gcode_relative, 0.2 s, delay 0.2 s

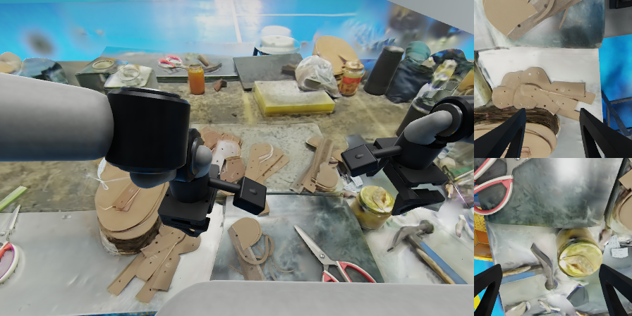R 343 -222 183, 0 0 -100, 99 12 0, 89. L 277 128 179, 0 1 -100, -99 15 0, 49. Base. Camera 66 60 542, 71 0 -71, 1 -100 1

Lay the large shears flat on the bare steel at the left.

T1 G91 G1 X22.3 Y-19.0 Z-6.7 A0.0 B0.5 C3.3 S89.4
T2 G91 G1 X-16.0 Y-53.3 Z-7.9 A-0.5 B1.3 C-8.5 S50.3
